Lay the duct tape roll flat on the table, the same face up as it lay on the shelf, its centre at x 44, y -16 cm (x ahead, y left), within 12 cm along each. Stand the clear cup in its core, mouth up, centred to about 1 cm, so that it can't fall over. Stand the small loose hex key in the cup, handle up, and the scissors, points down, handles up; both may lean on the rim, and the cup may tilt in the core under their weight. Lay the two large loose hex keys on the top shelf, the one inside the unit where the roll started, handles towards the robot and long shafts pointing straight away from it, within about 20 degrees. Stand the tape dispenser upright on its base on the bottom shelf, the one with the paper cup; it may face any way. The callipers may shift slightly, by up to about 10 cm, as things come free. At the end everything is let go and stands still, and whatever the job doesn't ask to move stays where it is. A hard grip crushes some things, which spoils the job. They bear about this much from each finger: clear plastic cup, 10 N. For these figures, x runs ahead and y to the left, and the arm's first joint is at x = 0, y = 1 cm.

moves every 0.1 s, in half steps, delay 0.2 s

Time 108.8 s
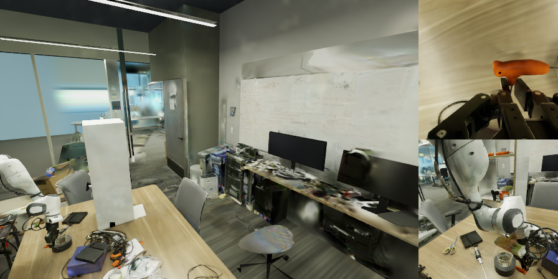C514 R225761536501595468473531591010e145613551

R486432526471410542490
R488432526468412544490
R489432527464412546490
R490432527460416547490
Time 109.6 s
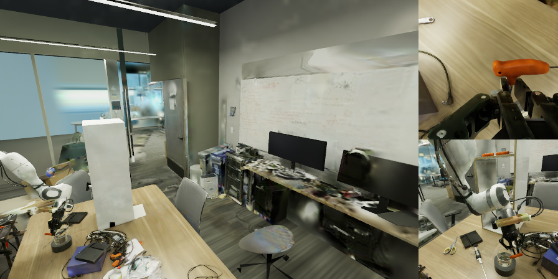C514 R221747546497581442404514525010e141610556

R493480565482466517490
R494494571486478509490
R495502569488486503490
R502500541490492498490
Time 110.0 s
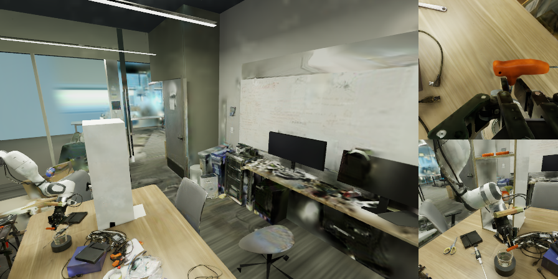C514 R218743555499576435400500502010e139611560

R508496516492496497490
R511492499494500496490
R513490494494500496490
R510488493494500496490
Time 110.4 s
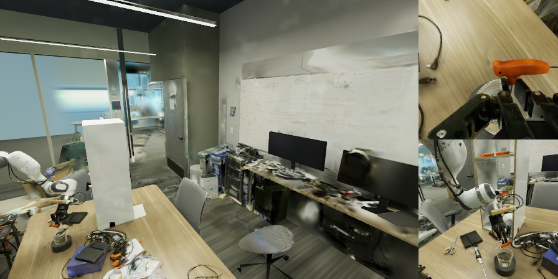C514 R216744562500575434400498497010e139613564

R510490493494500496490
R508492494496500495490
R509494496496500495490
R505498497
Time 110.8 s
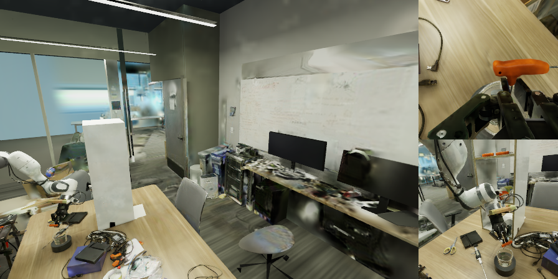C514 R217743562500574433400498498010e139613564

hold
hold
hold
hold
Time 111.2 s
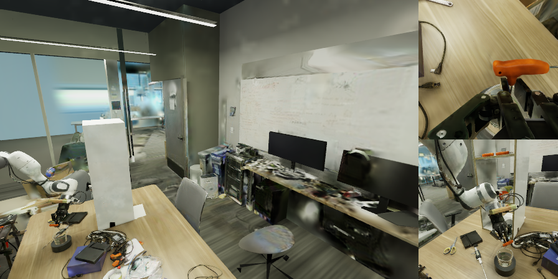C514 R218743561501573432400499497010e139614564

hold
hold
hold
hold
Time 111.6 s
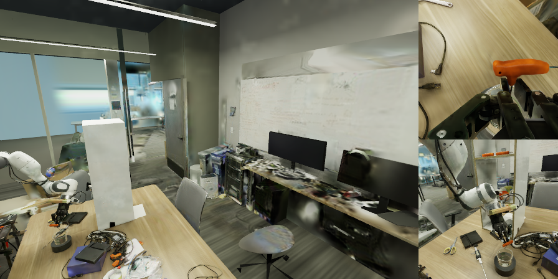C514 R218743562501573432400500498010e140615564

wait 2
R500522504
R502548510
R504572514
R508590518
R513594518
R515592517
R516578515
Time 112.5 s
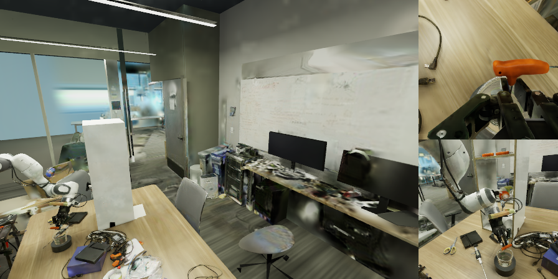C514 R217751563500572431400499498010e142619566

R515566513
R513556509
R512550507
R512536507
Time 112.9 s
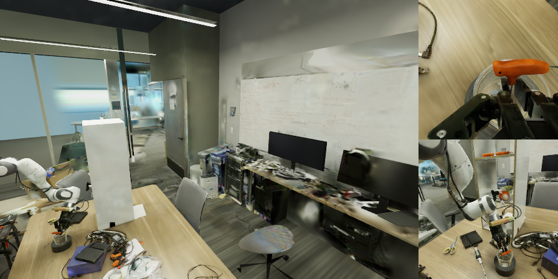C514 R217762564500572431400499498010e146627569

R511524506
R511514506
R511508504
R509506505505498497514
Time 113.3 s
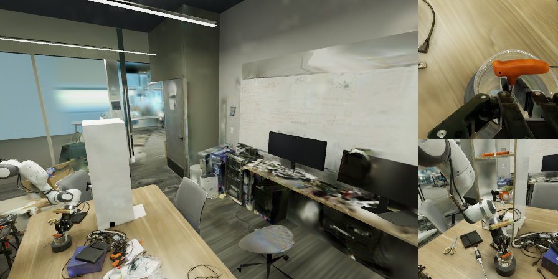C514 R218767564500572430400499498010e147631570

R508506503504498498508
R504506500504498498508
R504504498
R501504497
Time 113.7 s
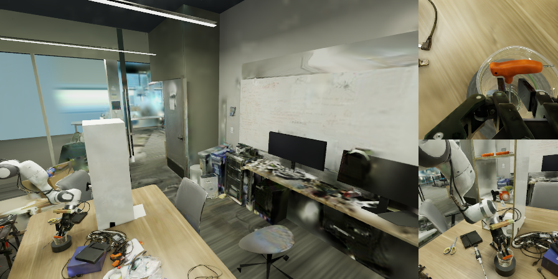C514 R218767565501573431400499498018e147631570

R498502496
R498500496
R496500497
R496498497
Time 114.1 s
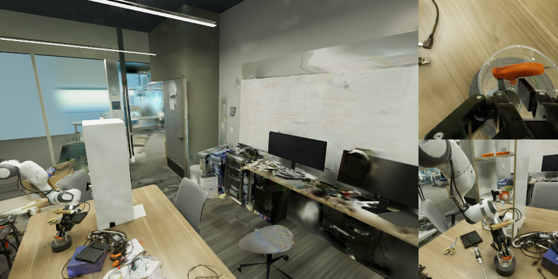C514 R219768565502573432400500497018e148631570

R496498497
R496498497
R496498497
R496498497
R496498500
R496498500
R496498500
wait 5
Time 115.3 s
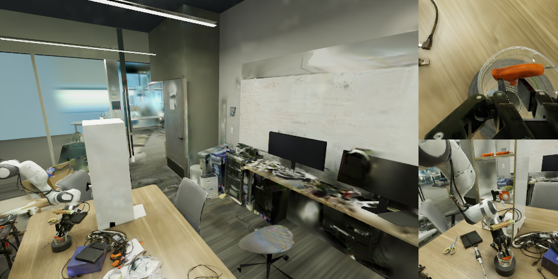C514 R219768565502573432400500497018e147631570

hold
R500478520
R500458538
R501426548
R497400550
R479402559507506501520
R460416565513510500520
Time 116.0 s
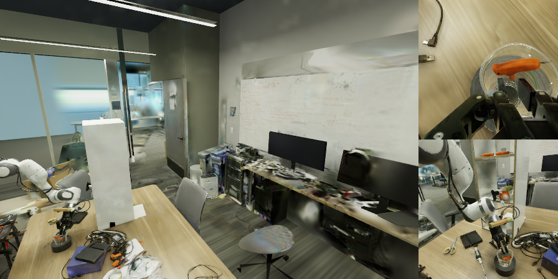C514 R219763569504573432400501496018e146628570

R418454589530514497518
R385484609541518494508
R361508632551522491500
R351516638557522489500
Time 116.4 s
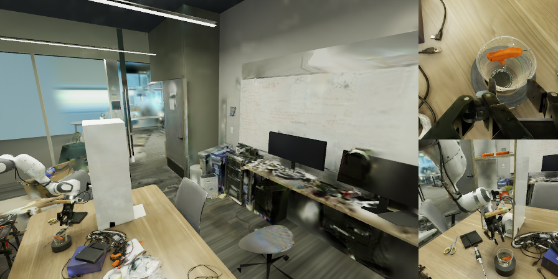C514 R215753580505579438400505498038e140620569

R349514639557524491500
R351512638559526490500
R354510637558526493500
R357510638559526494500
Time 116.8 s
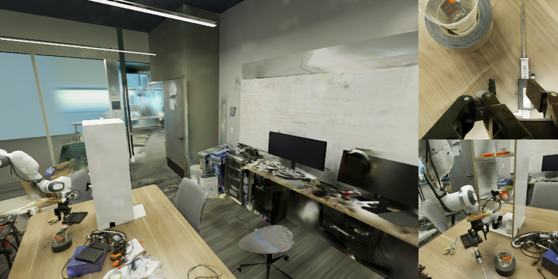C514 R194758603506593463401510509038e134611568

R359510637558528497500
R364510639558528497500
R371514635556528498500
R378516635553526500500
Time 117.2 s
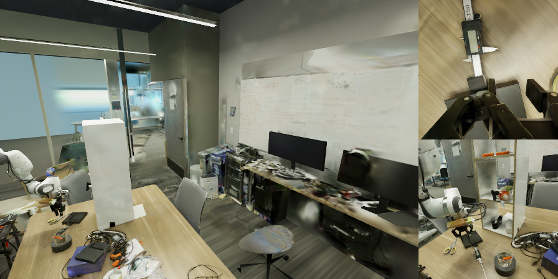C514 R172762625507599493403509522038e129607569

R409534613542522500500
R442552593530518499500
R484568565517514499500
R510576546508510498500
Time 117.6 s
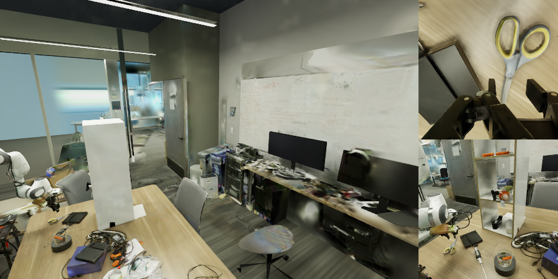C514 R152764643508598519406502534038e124609576

R526560536504506498500
R531540529
R528524527
R524512524
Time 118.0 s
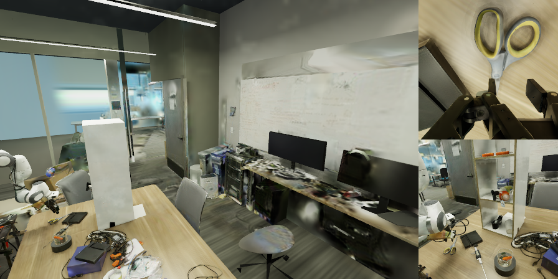C514 R149773647509597523407500537038e123616583

R520510524
R519510522
R515510517
R510510511
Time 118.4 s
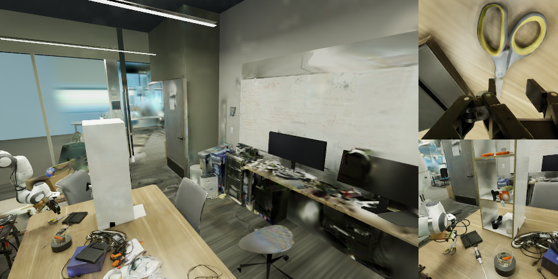C514 R150773649510597524407500537038e124618584

R504508505
R502504499
hold
R500498496
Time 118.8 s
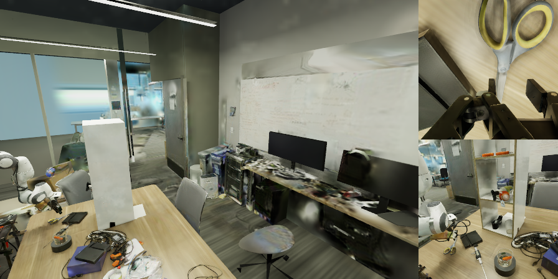C514 R152774651510596525408500539038e124619585

R500496496
R500496496
R499496498
R499496498
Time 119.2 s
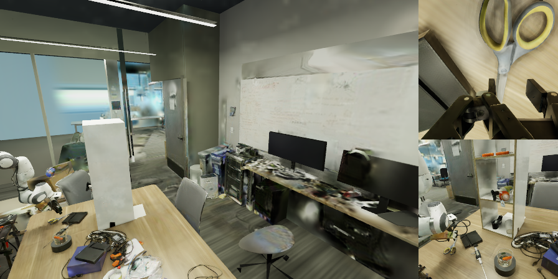C514 R152775651510597524408500539038e124620586

R499496498
R499496498
R499496498
R499496498
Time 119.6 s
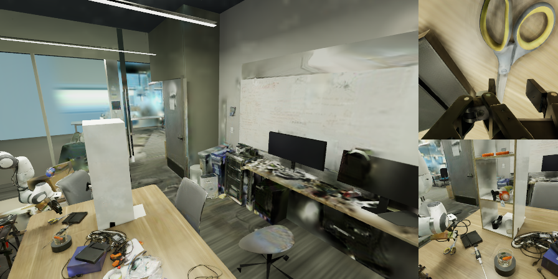C514 R152774651510597524408500538038e124620586

R499496498
R499496498
R499496498
R498496496
R498498496
R496498497
R496500497
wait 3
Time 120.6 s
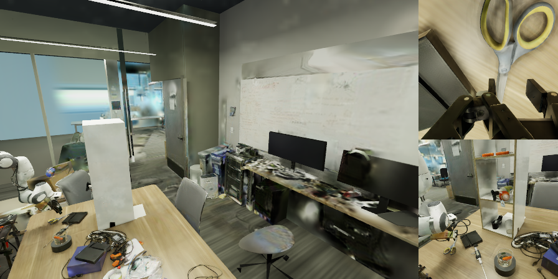C514 R152774650510597524408500538038e124619585

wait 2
R502524510500504500500
R504548518500508500500
R504564522500508500500
R506576528502508499500
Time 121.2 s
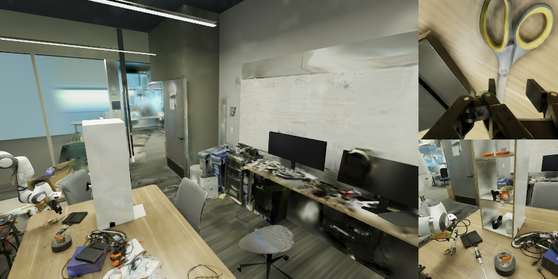C514 R151775650510597523408500539038e124620586

R510576526502506499500
R514570525504506500500
R515564522506504499500
R514560520506504499500
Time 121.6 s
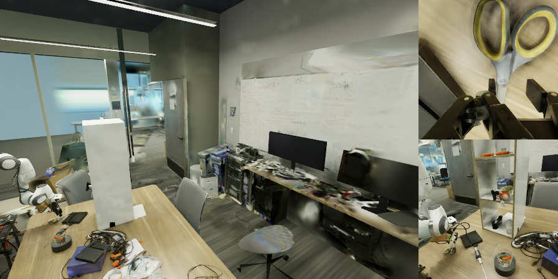C514 R151781651510597521409501540038e123625590

R513548518506504499500
R510536517506504499500
R510526517506504499500
R509520515505504497500
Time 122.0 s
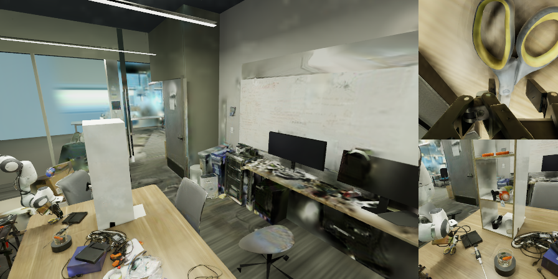C514 R151787652510597521409500541038e125630592

R509518515505504497462
R507518514504504498462
R504518514504504500465
R502514510503502501475
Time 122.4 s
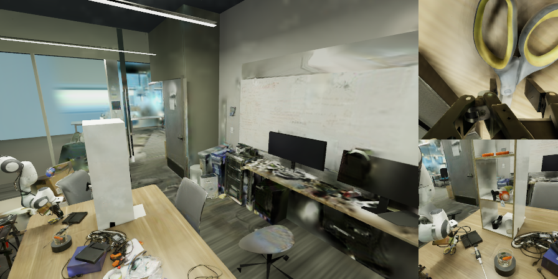C514 R152788652511597522409501541031e125631592

R501516502500502500480
R499514498500500500480
R499514498500500500480
R499514498
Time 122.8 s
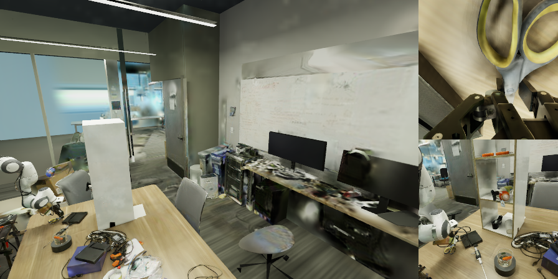C514 R152788654511597524409500542021e125632593

R498514496
R498514496
R498514496
R498478496
R498444496
R498420496
R497400495
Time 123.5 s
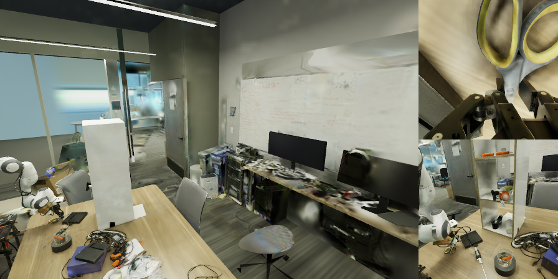C514 R153788654512596524409500542021e124631593

R491414486
R485436478494500505490
R484458475494500505490
R484472475494500505490
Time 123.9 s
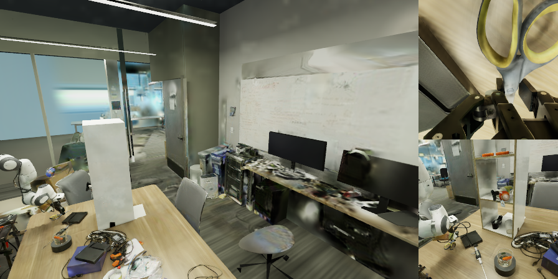C514 R154779657513596526409501542021e123626591

R484478476495500504490
R488478479495500504490
R490478483
R495480489
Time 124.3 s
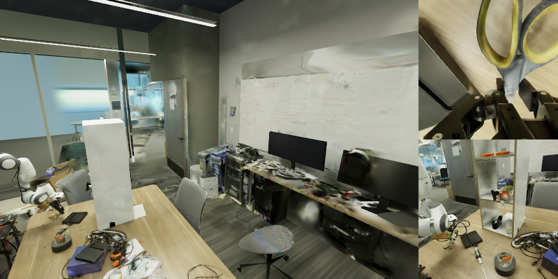C514 R153778655512596524409501542021e123624589

R497486495
R499496498
hold
R501506502
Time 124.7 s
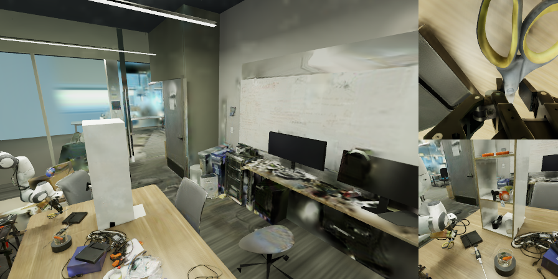C514 R152774654511597523410500543021e123620587

R502506504
R502506504
R504506503
R504506503
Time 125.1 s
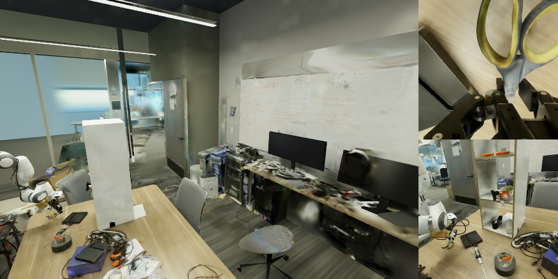C514 R152774653511597523410500543021e122620587

R504506503
R504506503
R504506503
R504504505
R504504505
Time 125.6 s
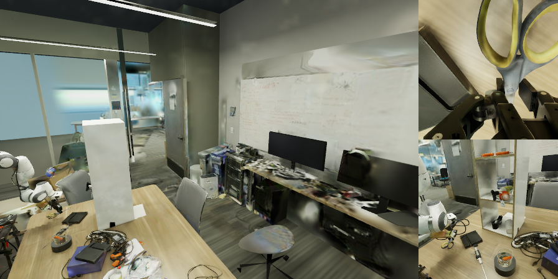C514 R152774653511597523409500542021e123620587

R505502506
R504502505
hold
hold
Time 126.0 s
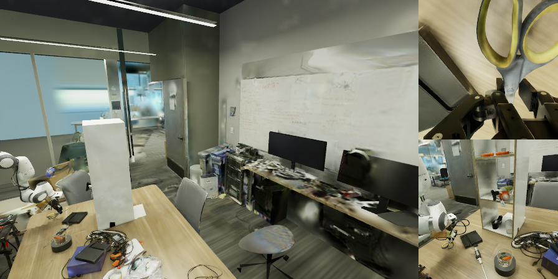C514 R152775653511597523409500542021e123620587

hold
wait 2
R517486474489496501490
R535472448478492499490
R561450409463484502490
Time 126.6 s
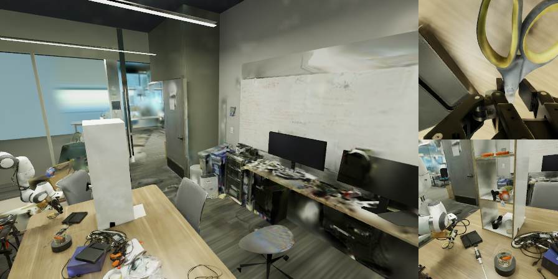C514 R152775654511597523409500542021e123620587

R579426381455480503490
R588408364452476505490
R588400357450474506490
R582400355449472509490
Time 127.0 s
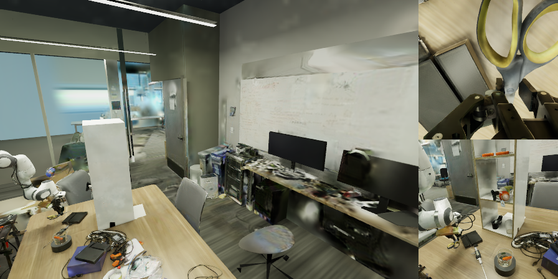C514 R162772642510599507406507534021e126616581

R575404359447472509490
R572408360443472511490
R573410364441474510490
R576412365436474510490
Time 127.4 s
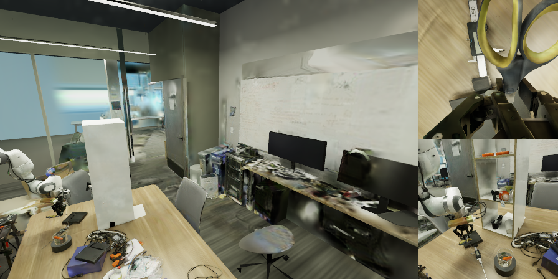C514 R178760619507598482402511518021e128607570

R582412364434476509490
R585412365429476509490
R587414369426478508490
R587424375427480510490
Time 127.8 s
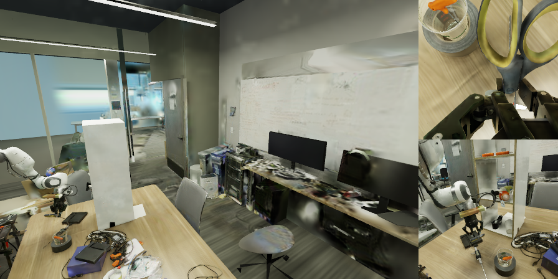C514 R191747597508588452400509501021e129606567

R585434380429482509490
R581460394448488507490
R576482403465492505490
R560496421479496503490
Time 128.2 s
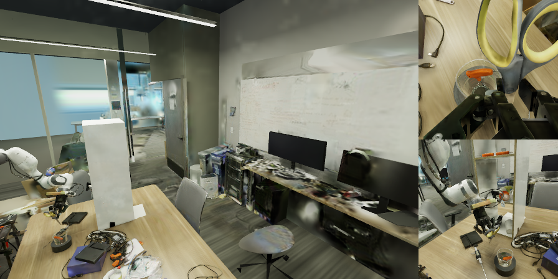C514 R205736576511567426401503488021e131609568

R547500436487500501490
R528498465494502501490
R513496490
R504496505
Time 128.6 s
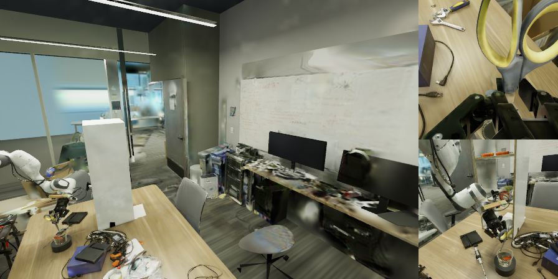C514 R216736561512558419401500485021e136613569

R500494509
R498494510
R498496510
R497496508
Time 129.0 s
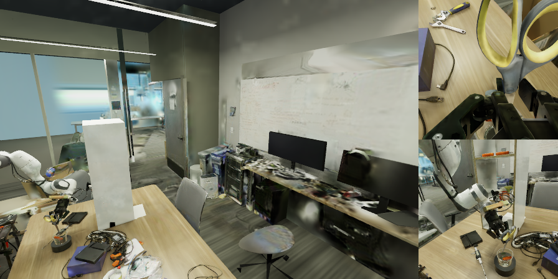C514 R216736561511558419401500486021e136614569

R496496506
R495496504
R496498502
R496498500
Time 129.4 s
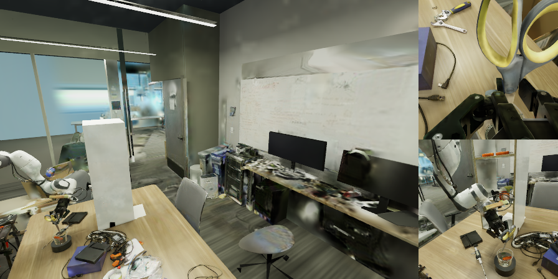C514 R217736562512558419401500485021e136614569

R496498497
R496498497
hold
hold
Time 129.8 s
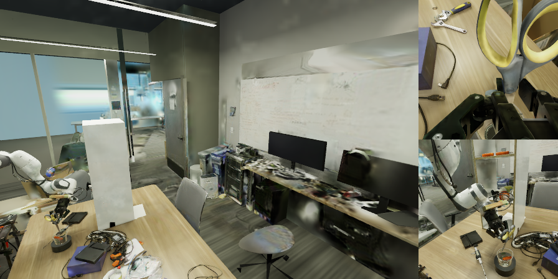C514 R216736562512557419401500485021e136614569

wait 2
R497528504
R499556507
R498586510
R500606513
R501612515
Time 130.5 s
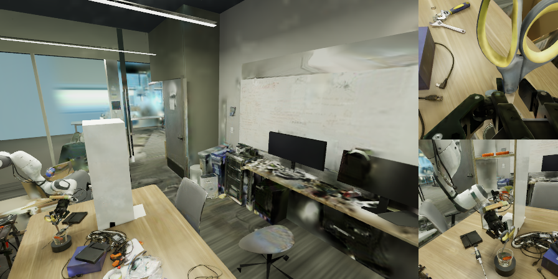C514 R216738562511557418401498485021e137616570

R503612516
R507594514505502496490
R509580514505502496490
R510566511505502496490
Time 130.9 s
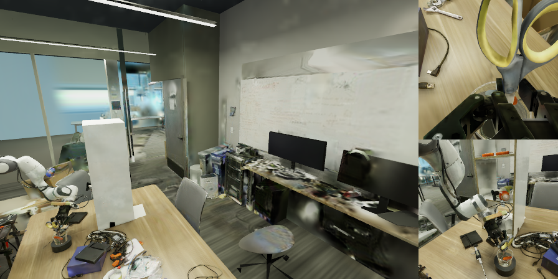C514 R215753562511556418401497485021e141625574

R509560509504502494490
R506544508506502493490
R505530506506502495490
R505518506506502495490
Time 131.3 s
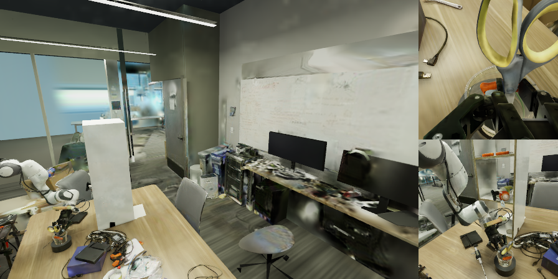C514 R215762563511556418401497485021e144632576

R505510506505502496490
R504508505505502496514
R502510504505502496500
R501510502505502496500
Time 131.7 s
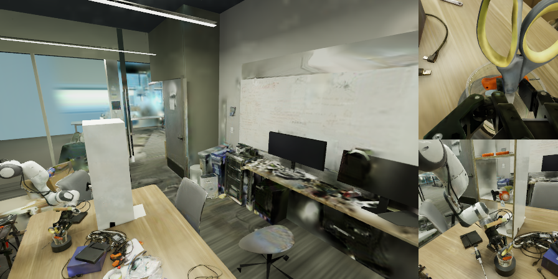C514 R216763564511556418401497485021e144634576

R500508500504502498496
R499506498502500499489
R498504496502500499491
R498502496
